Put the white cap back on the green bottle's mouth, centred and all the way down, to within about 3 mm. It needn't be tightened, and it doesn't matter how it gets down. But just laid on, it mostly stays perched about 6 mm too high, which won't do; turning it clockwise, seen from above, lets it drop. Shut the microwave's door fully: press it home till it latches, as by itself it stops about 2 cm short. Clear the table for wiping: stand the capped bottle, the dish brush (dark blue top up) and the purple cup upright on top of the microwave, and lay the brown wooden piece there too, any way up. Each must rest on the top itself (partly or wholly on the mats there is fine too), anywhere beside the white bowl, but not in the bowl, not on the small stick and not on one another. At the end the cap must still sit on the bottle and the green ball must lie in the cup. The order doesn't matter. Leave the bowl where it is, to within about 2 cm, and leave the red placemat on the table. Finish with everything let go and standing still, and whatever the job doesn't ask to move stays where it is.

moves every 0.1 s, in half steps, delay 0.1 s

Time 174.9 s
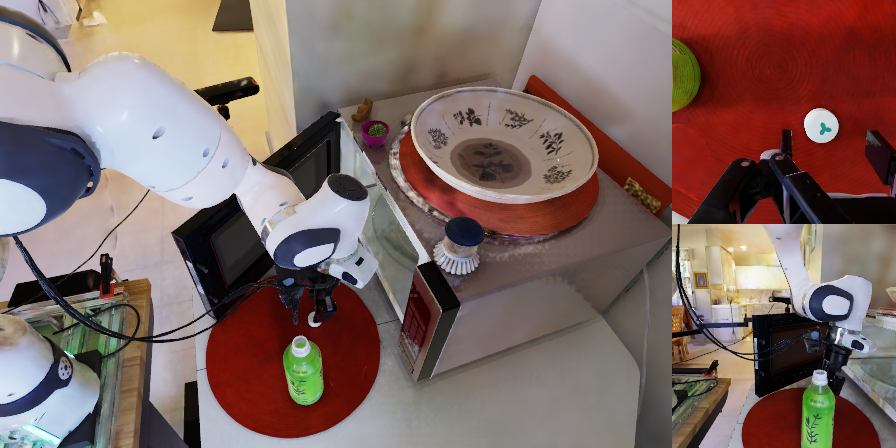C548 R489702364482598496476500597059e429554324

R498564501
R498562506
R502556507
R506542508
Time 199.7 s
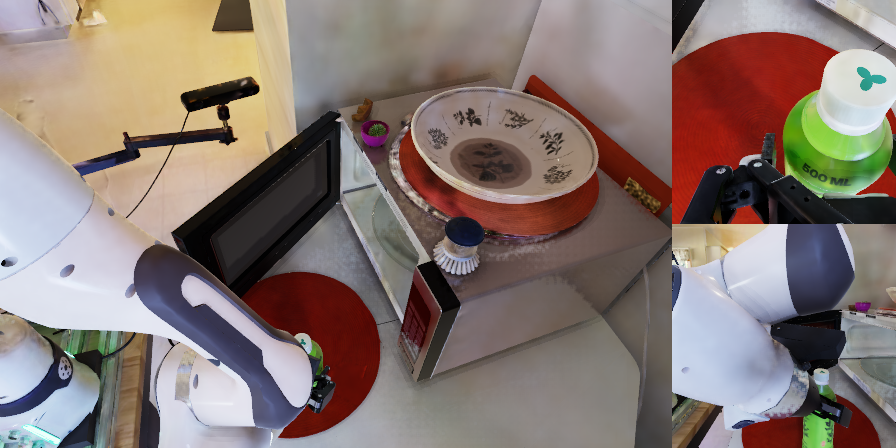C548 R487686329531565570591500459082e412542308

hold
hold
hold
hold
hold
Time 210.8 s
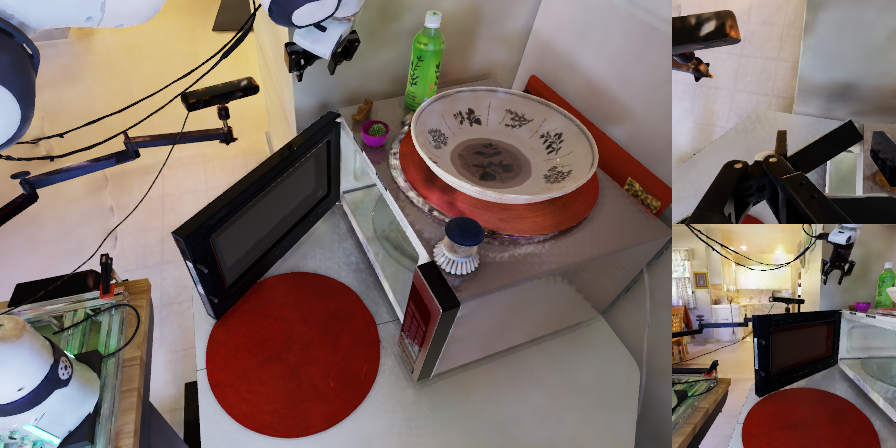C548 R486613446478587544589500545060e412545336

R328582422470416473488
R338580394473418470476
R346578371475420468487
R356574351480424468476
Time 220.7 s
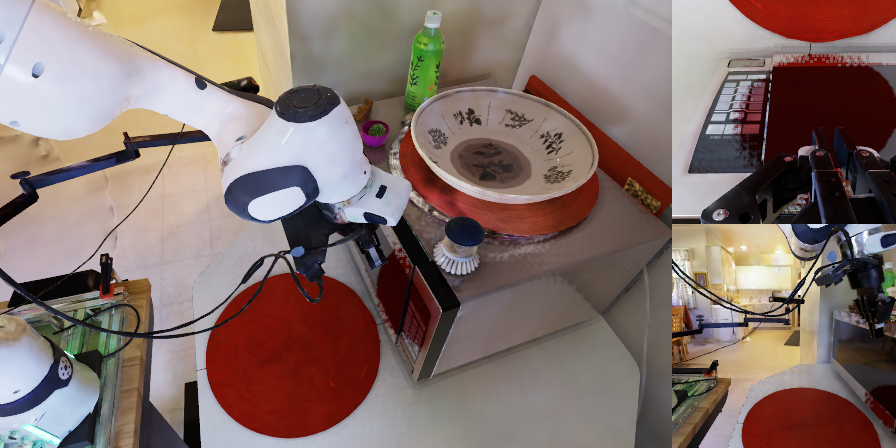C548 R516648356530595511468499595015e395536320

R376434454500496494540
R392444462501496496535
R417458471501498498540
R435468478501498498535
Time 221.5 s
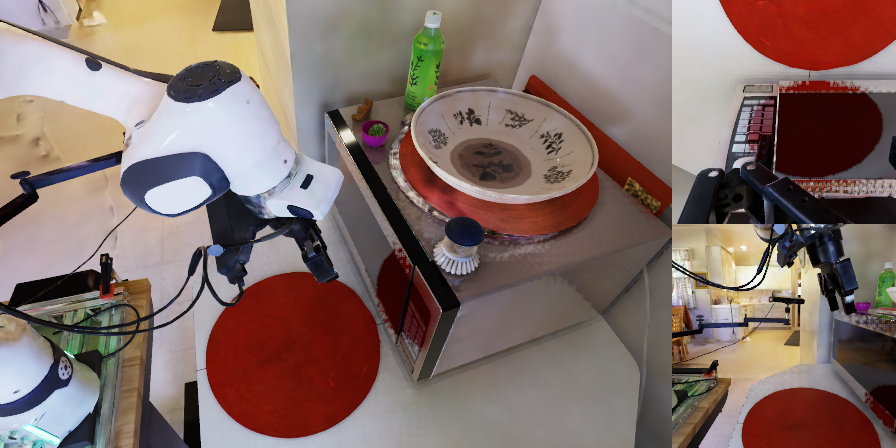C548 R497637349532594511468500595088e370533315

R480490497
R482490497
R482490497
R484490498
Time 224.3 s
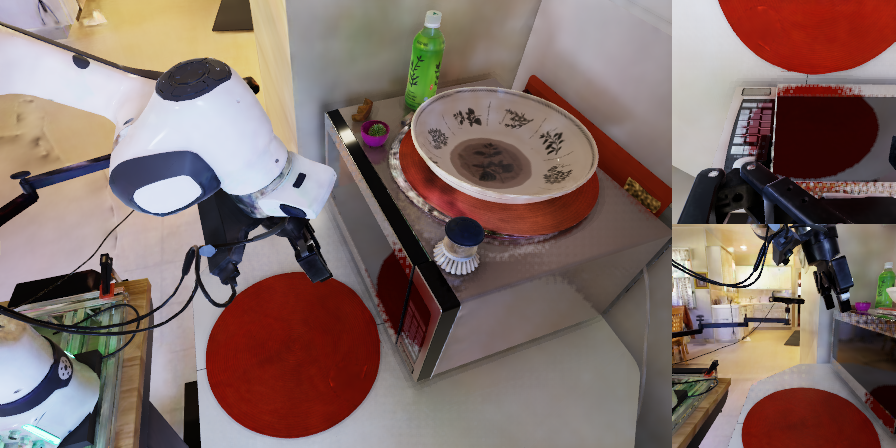C548 R494636348532594512467500594088e367534314

hold
hold
hold
hold
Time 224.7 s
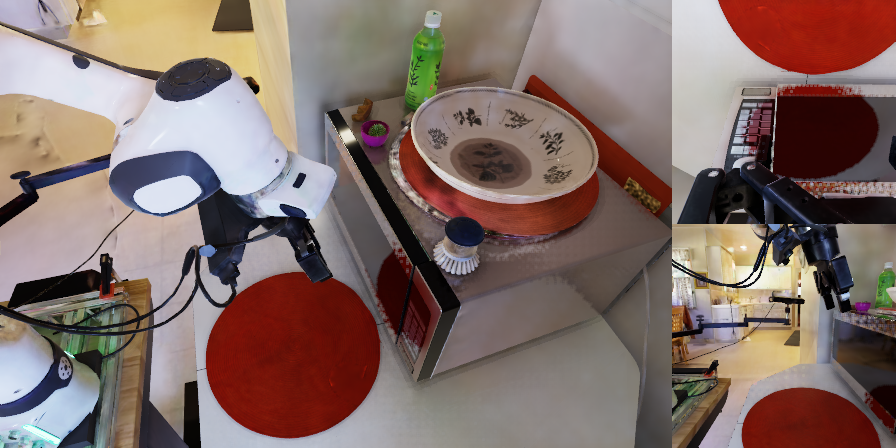C548 R494636348532594512467500594088e367534314

hold
hold
hold
hold
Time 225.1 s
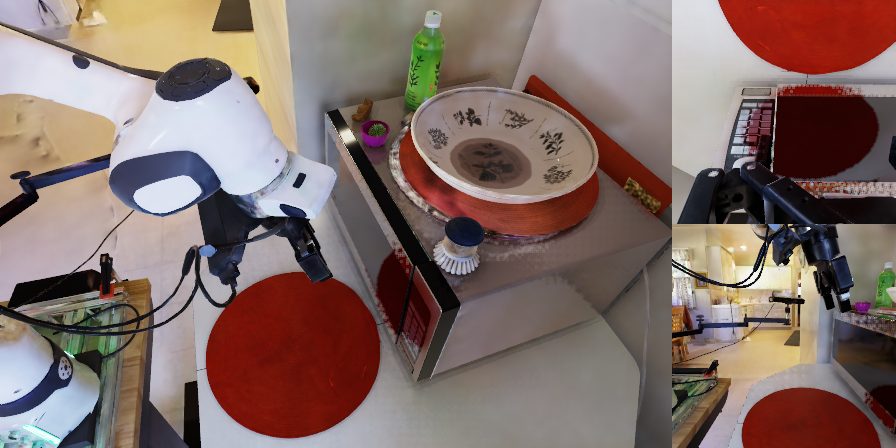C548 R494636348532594512467500594088e367534314

done
